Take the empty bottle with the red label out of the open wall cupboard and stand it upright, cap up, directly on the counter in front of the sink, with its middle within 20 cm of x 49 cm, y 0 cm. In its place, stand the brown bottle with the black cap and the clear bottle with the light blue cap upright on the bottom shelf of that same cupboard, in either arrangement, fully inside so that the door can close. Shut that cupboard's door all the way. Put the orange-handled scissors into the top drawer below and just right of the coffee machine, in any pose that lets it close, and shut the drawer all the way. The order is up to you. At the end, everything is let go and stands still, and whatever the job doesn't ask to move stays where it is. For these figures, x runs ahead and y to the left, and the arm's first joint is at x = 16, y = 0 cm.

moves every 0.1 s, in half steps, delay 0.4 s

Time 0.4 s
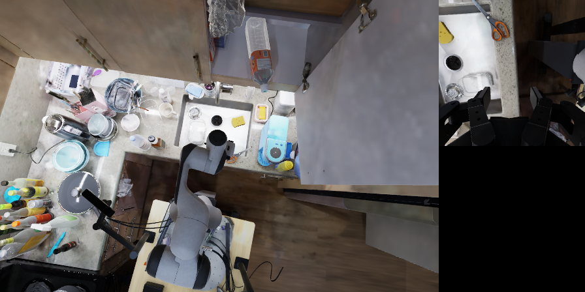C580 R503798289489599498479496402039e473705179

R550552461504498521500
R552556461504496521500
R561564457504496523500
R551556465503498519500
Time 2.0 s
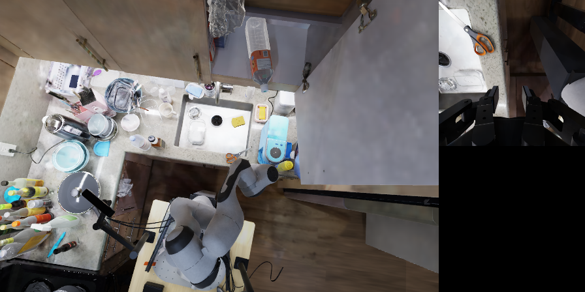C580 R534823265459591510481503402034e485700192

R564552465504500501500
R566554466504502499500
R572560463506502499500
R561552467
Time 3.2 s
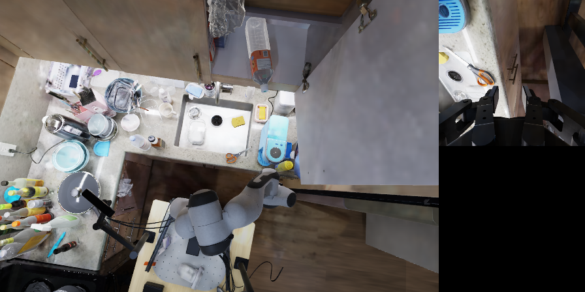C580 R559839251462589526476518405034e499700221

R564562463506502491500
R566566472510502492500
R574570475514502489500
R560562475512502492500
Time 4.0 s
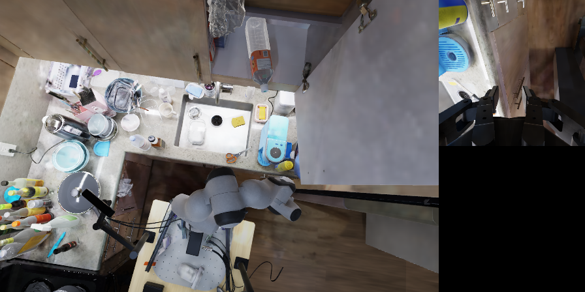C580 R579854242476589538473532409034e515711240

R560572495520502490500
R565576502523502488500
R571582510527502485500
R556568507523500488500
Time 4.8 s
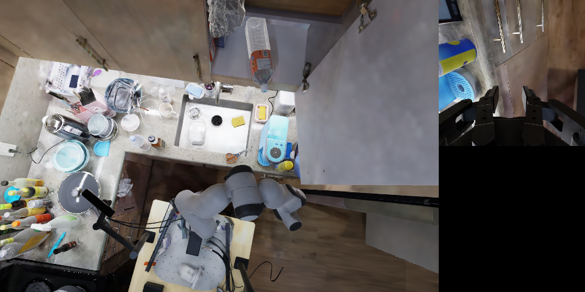C580 R595869241489583555475552418034e533725241

R568588529534502480500
R564586529534502482500
R566588529534502480500
R566586529534502480500
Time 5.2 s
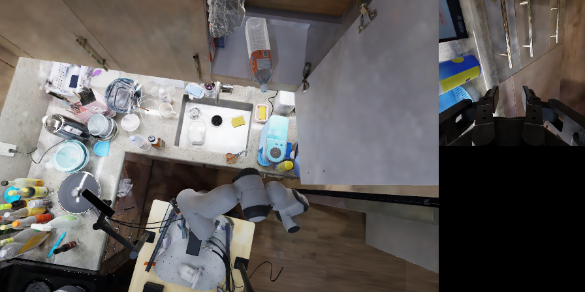C580 R604878245497574567479565427034e543736238

R564580529532502480500
R549562522525502484500
R543554518523502486500
R539546518521502488500
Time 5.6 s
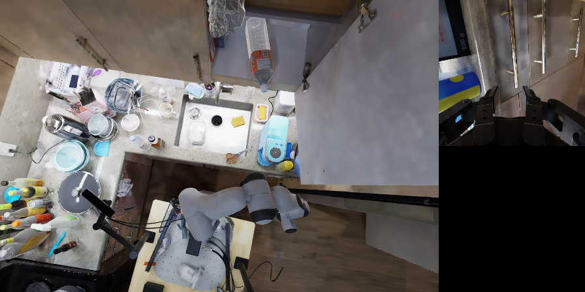C580 R611887249504564577483576437034e550747234

R537540517519502487500
R534536515516502489500
R528534512516502491500
R524530511514502490500
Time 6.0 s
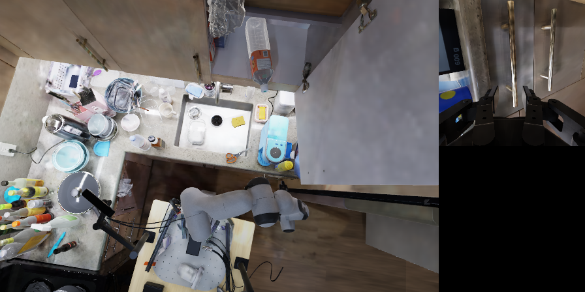C580 R617894252508555583487583446034e555758230

R523528508514502490500
R521528508512502492500
R519526508512502492500
R519524508512502492500
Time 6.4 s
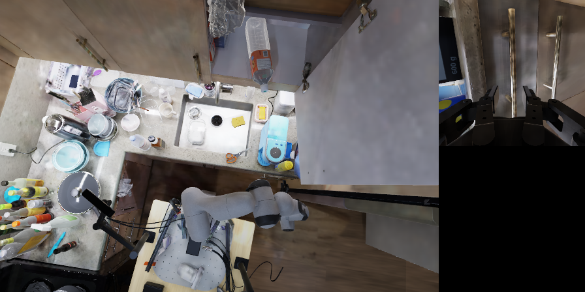C580 R620898254510550586490586451034e557764228

R515520505509502494500
R512516502509502494500
R508514502507502495500
R506512501507502495500
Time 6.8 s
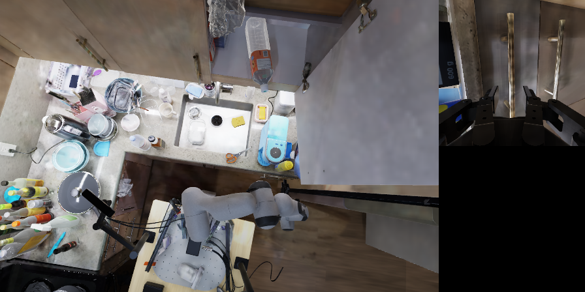C580 R622900255511547587492588453034e558768226

R506510501507502495500
R506510501507502495500
R504510501505502497500
R502510498
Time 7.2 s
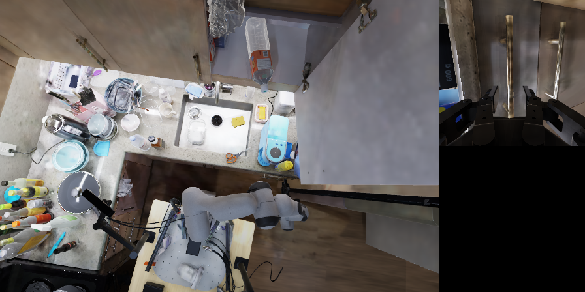C580 R623901255511546588492589454034e558770226

R502506500
hold
R502496502
R502494502
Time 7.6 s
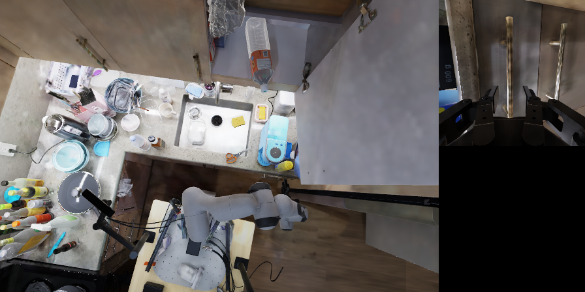C580 R623902255513544589493590457034e558771225

R500496500
R498496500
R496498499
R496498499
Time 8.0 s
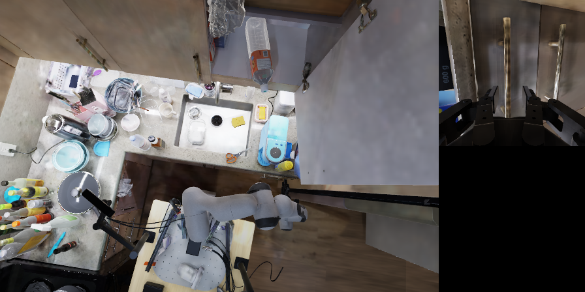C580 R624902255513543589493590457034e558772225

R496498499
R496498499
R499504516
R501508529
R503512537
R505516540
R506520534
R509520528
R510522522496498499500
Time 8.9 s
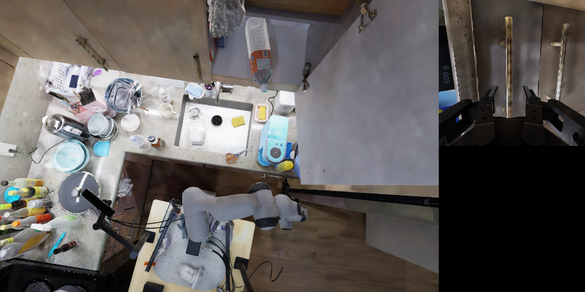C580 R623902258513542590493591458034e558772225

R510522520
R510524520
R508526520
R507524516
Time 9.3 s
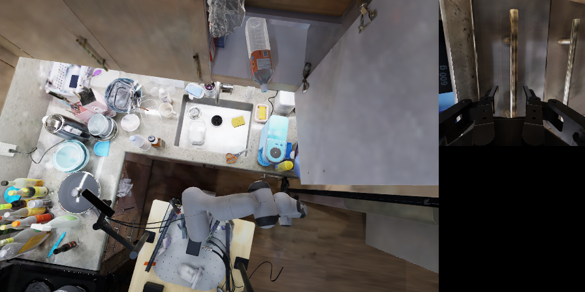C580 R623903262513542590494591458034e558773227

R506522509
R507520505
R507518503
R507516503
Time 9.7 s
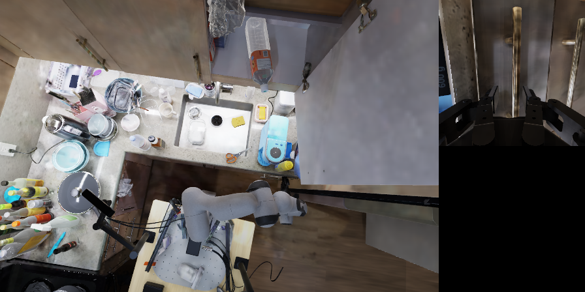C580 R624903265513542590494591458034e558774227

R504512503
R502508502
hold
hold
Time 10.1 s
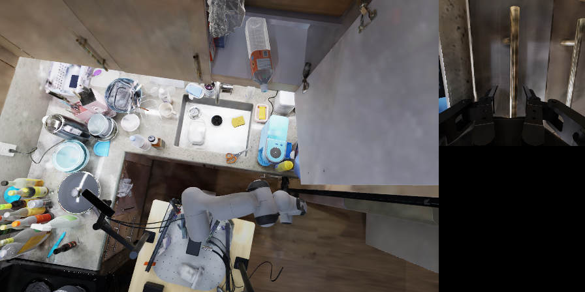C580 R624905265513543589495590457034e558775228

R501496496
R501496496
R501496496
R498496498
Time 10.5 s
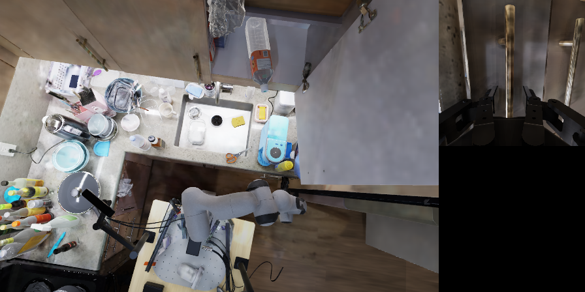C580 R625906265512543589494590457034e558776228

hold
R498496502
R498496502
R498496502
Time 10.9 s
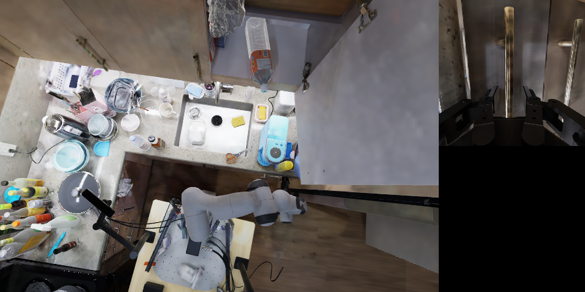C580 R625906265513544589494590457034e558776228

R498496502500500500466
R498496500500500500466
R498496500500500500467
R498496500500500500482
R498500498500500500489
R498500498500500500489
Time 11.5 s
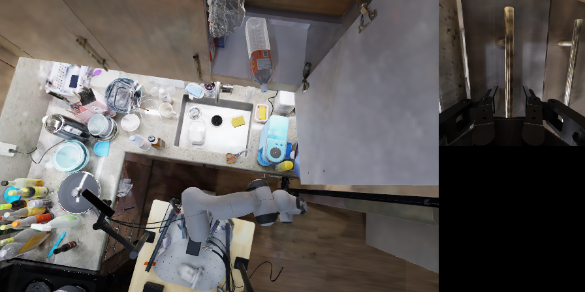C580 R625906265512544589494590457015e558776228

R498500498500500500489
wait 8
R494500468
R489498439
R488498433
R485498410
R483498395
R485498410
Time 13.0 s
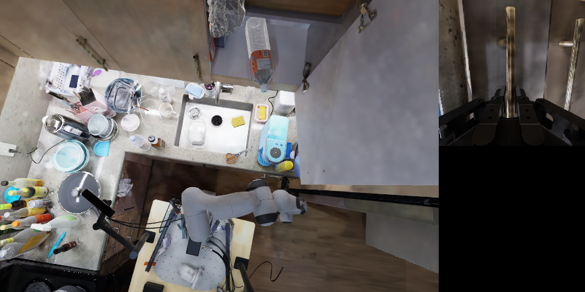C580 R625906265512543589494590457011e558776228

R486498404
R484498401
R487498420
R486498416
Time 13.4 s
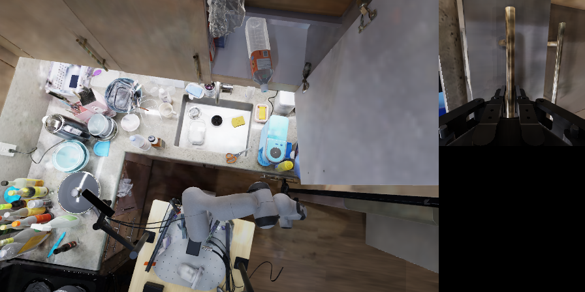C580 R623906254512544589494590457011e559776224

R487498410
R488498424
R488498416
R485498408
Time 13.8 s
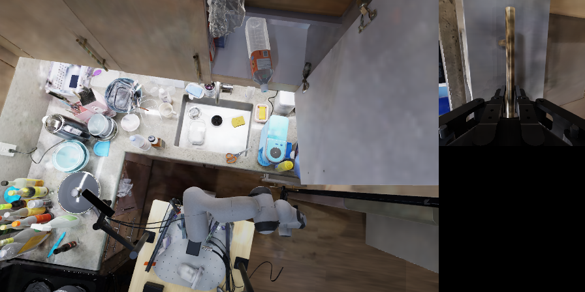C580 R621906242513544589493590456011e559776218

R488498424
R488498416
R486496412506496501490
R489496429506496501490
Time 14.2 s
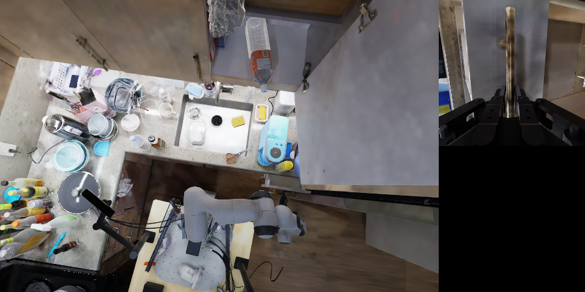C580 R620906231513546588493589455011e559776214

R487496420506496499490
R486496414508496500490
R490496427508494500490
R488496422508494500490
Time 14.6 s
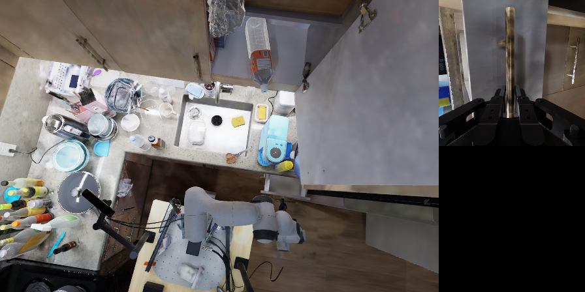C580 R618906220514546587493589454011e559776208

R488496422508494500490
R490496427508494500490
R492496446508494500490
R493496452508494502490
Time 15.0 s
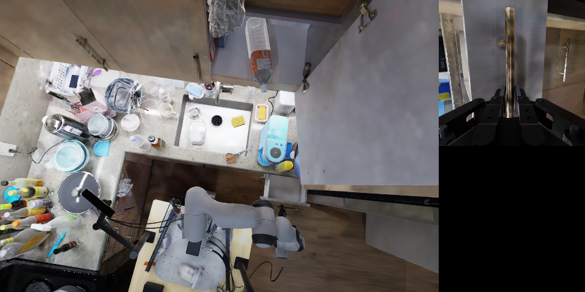C580 R617906209514547587493588454011e559778203

R493496460508494502490
R495496464506496501490
R494496466506496501490
R494496466506496501490
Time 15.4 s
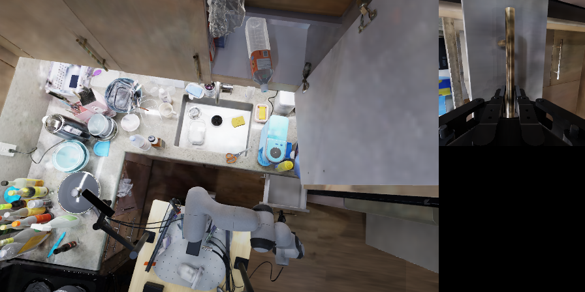C580 R616906201514546588493589454011e558780198

R494496466508496502490
R494496466508494502490
R494496466508494502490
R495496471506496501490
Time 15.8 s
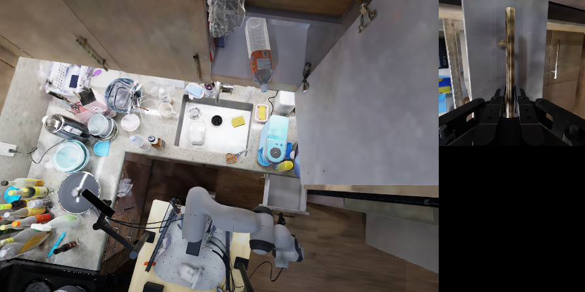C580 R615906197514546587493589454011e557781195

R496496477506496501490
R497496483506496501490
R498496487506494501490
R498496489506494501490
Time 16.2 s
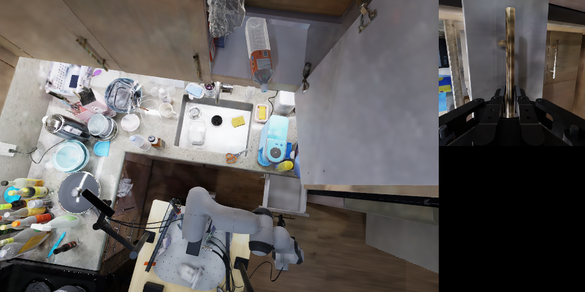C580 R615906194515546588493589455011e557782194

R498496489506494501490
R498496489506496501490
R498496491504496501490
R499496496
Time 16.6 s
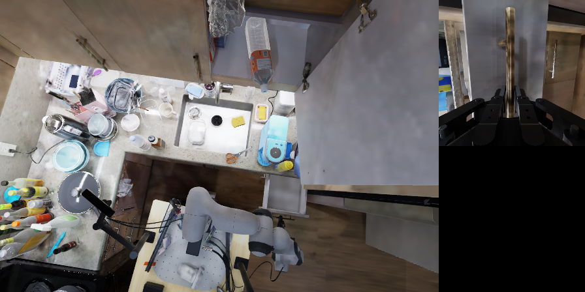C580 R614906193514546588493589455011e557782193

hold
R501496504
R501498506
R501498506
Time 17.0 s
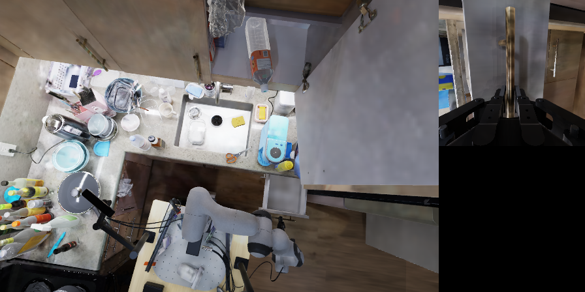C580 R614905191513544589494590457011e556784191

R501498506
R501498506
R501498506
R501498506
R501498506
R501498506500500500531
R501498506500500500531
R501498506500500500531
R502502500498500500522
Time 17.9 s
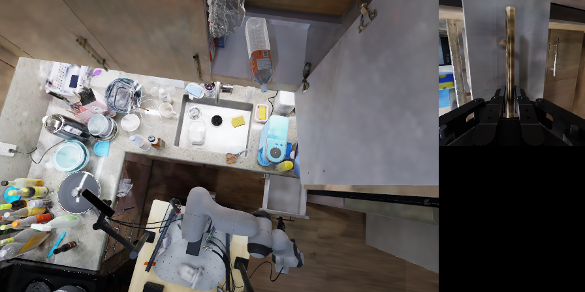C580 R614905191512544589494590457011e556784191

R501508496496502501510
R499510496
R499510496
R499510496
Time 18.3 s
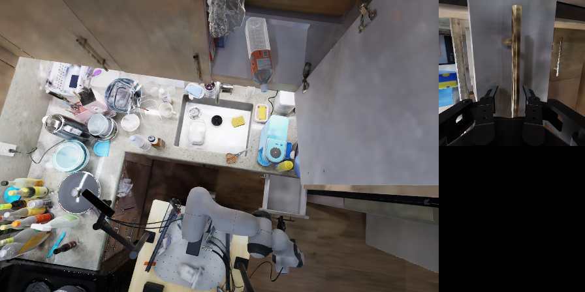C580 R614904192512542590494591458043e556784191

R498508500
R498506502
R498504502
hold
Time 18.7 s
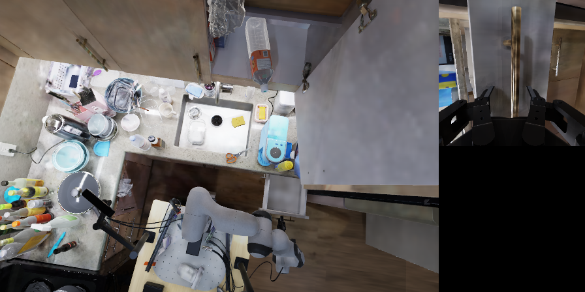C580 R614904192512543589494590457043e556784191

R497486475
R494472448
R494470446
R494436458497504507500
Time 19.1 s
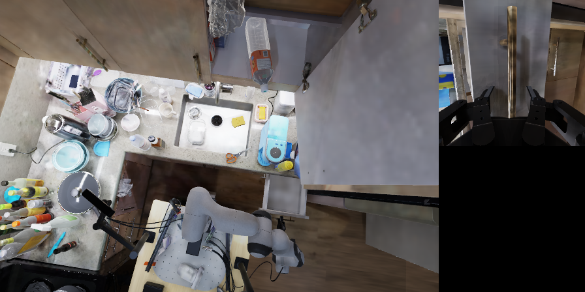C580 R614905192512544589494590456043e556784191

R494406478491506515500
R494376519483510525500
R491358555475512534500
R486356583470514539500
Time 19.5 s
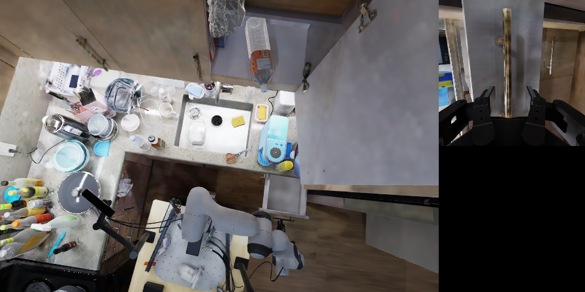C580 R613904186512547588492588454043e556780191

R475360599468514541500
R456380602468518539500
R441398595469522537500
R427426582471524533500
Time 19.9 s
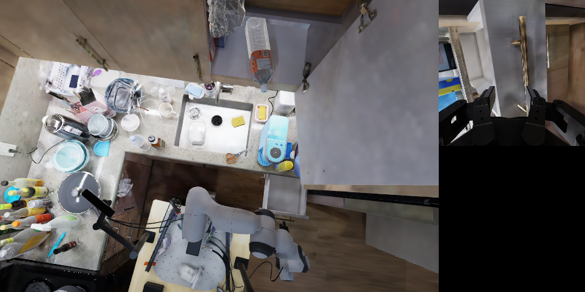C580 R614885189507559581474579445043e555762202

R419444574474526532500
R431462554479520524500
R429474550481522523500
R430480548479522523500
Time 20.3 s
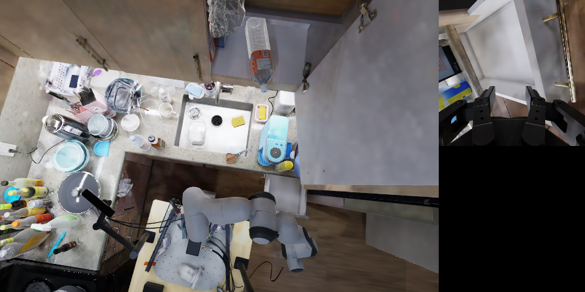C580 R610872202502571570456563436043e551743218

R437484541482520519500
R434482548482522519500
R433480554480524521500
R442478548482520519500
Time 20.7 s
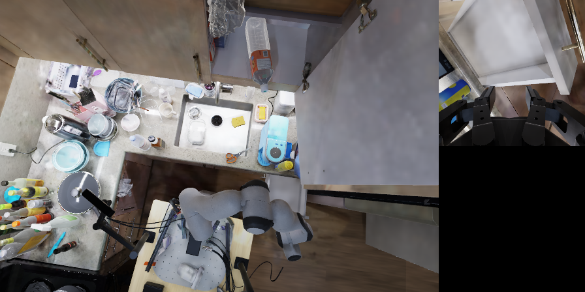C580 R598869212498580560440547435043e541730231

R439476553482522519500
R438476555480522521500
R447478545482520517500
R442478550482522519500
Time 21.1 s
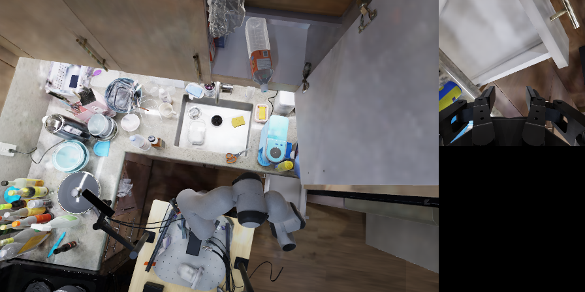C580 R588869220495586551428532438043e533724237

R439480553482524519500
R449480545484520517500
R445480551482520517500
R443480554480522519500
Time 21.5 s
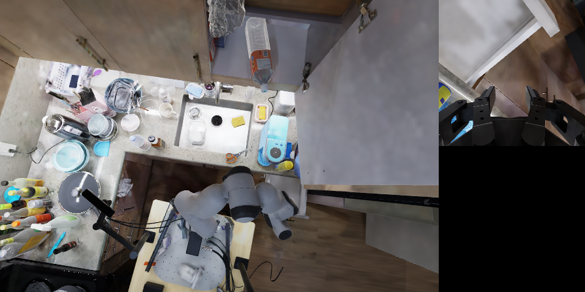C580 R579868227490590542419517444043e525718242

R451480546482522517500
R447480553482522517500
R442480556482524519500
R452482548485522515500
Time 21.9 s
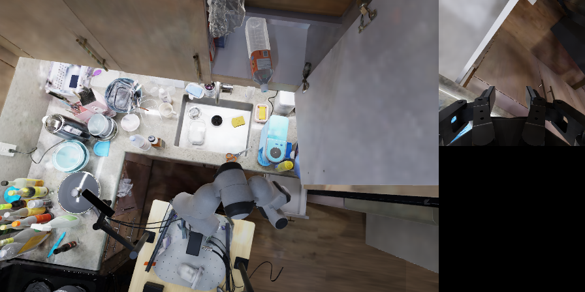C580 R570867234484593533412502452043e517715245

R449482555485524515500
R446482559483526515500
R455482553485524513500
R454482560486530511500
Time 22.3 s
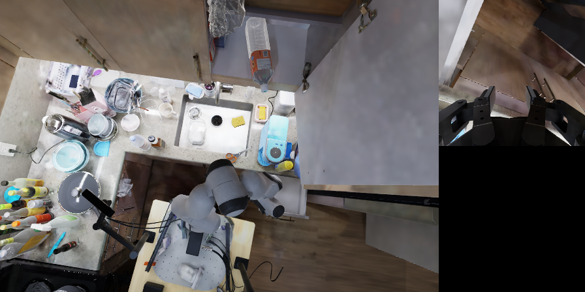C580 R560866242478594525408488463043e510712247

R455482567486534511500
R466482552488530508500
R468482559489534506500
R469482565489540504500
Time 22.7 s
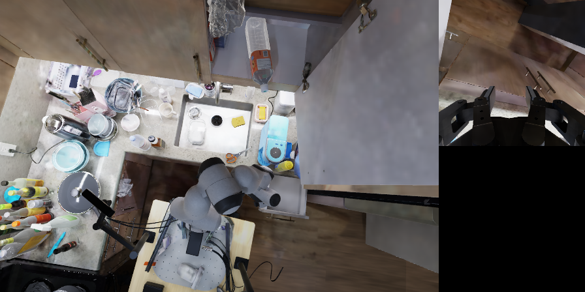C580 R553866249474594520406479475043e505710249

R474482572490548500500
R475484579491550496500
R481486580494552491500
R485488579496554489500
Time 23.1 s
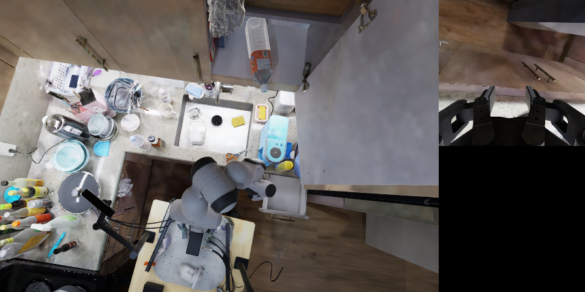C580 R546865259473595516404473497043e499708249

R488488575496556489500
R490488573494556489500
R492488574494556489500
R490490575494554487500
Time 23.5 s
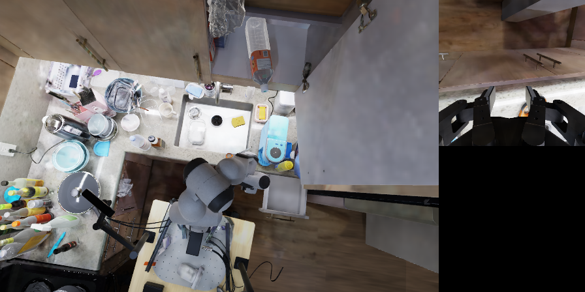C580 R542864268479597516405476520043e494707249

R490490575496554487500
R489490577496554489500
R493492578494554489500
R495492580494556489500
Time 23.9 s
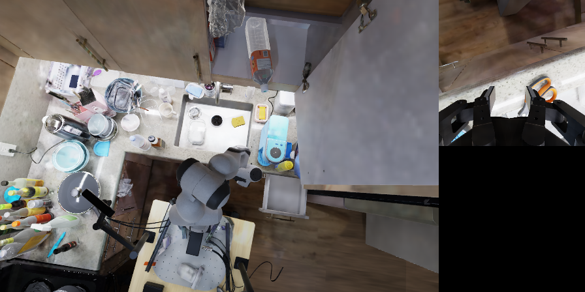C580 R540863276489598515413484547043e489707250

R499496577494552489500
R503500570492544488500
R509504559492536488500
R519508540492524490500
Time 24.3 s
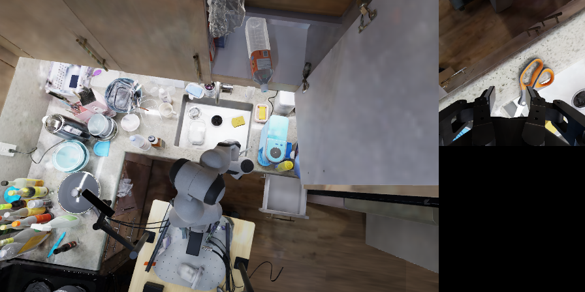C580 R536862287499599513431490572043e483707252

R522510533491520492500
R525510529491518492500
R525508531493518493500
R520508534493516493500
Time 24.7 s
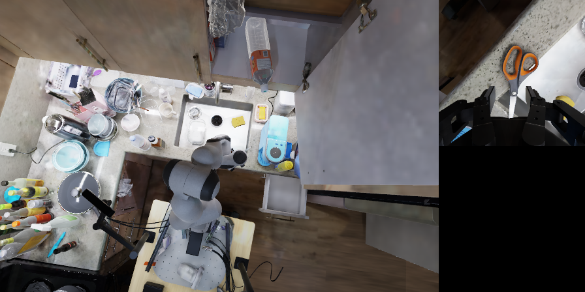C580 R533861294504599510445494583043e479708254

R516508536493514493500
R516508536493514495500
R514508531493512495500
R517508526494508497500
